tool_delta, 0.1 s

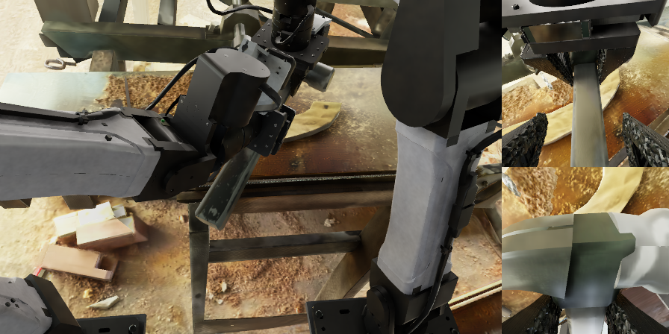R 75 404 451, 3 100 2, 87 -2 -49, 37. L 41 385 386, 41 44 80, 87 9 -49, 66. Camera 549, 4 82 57, 100 -5 0

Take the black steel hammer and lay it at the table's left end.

R494502483501500502463 L504502514500505499499
